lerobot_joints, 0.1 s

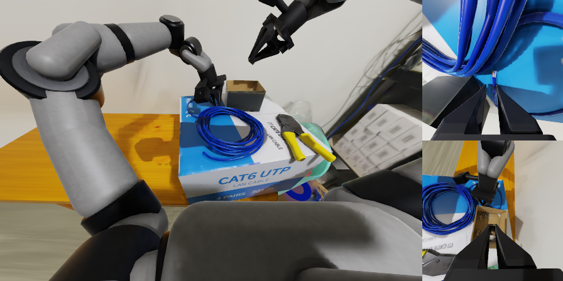R joints 29 140 89 -96 84 26 -74, 508 -65 408, 12 66 -74, 97 7 23, 10. L joints 43 162 84 -77 29 -76 -58, 499 41 258, 4 -32 -95, 30 91 -29, 19. Torso joints 480. Base. Camera 63 63 486, 71 1 -71, 1 -100 0
{"right_j1.pos": 29.5, "right_j2.pos": 140.0, "right_j3.pos": 88.5, "right_j4.pos": -96.1, "right_j5.pos": 84.4, "right_j6.pos": 26.1, "right_j7.pos": -74.1, "right_grip.pos": 12, "left_j1.pos": 43.0, "left_j2.pos": 162.0, "left_j3.pos": 83.8, "left_j4.pos": -77.5, "left_j5.pos": 29.4, "left_j6.pos": -75.9, "left_j7.pos": -58.1, "left_grip.pos": 21, "t1.pos": 480.0, "forward.pos": 0.0, "left.pos": 0.0, "turn_left.pos": 0.0}

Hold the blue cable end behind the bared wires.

{"right_j1.pos": 29.5, "right_j2.pos": 140.0, "right_j3.pos": 88.5, "right_j4.pos": -96.1, "right_j5.pos": 84.4, "right_j6.pos": 26.0, "right_j7.pos": -74.1, "right_grip.pos": 6, "left_j1.pos": 42.2, "left_j2.pos": 162.1, "left_j3.pos": 82.9, "left_j4.pos": -78.2, "left_j5.pos": 28.9, "left_j6.pos": -75.7, "left_j7.pos": -57.0, "left_grip.pos": 21, "t1.pos": 480.0, "forward.pos": 0.0, "left.pos": 0.0, "turn_left.pos": 0.0}
